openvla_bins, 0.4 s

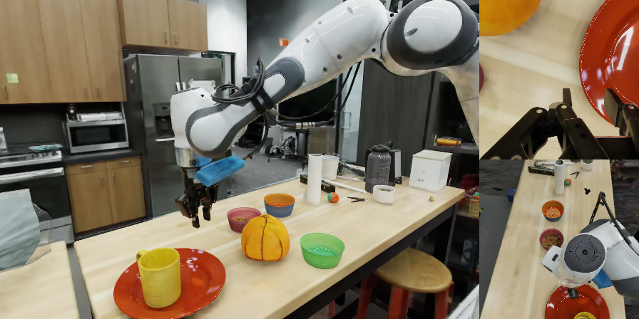R -103 163 753, 6 94 32, -60 30 -75, 40. Camera 463, -2 -97 -24

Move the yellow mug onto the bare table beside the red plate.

109 132 90 121 119 132 115
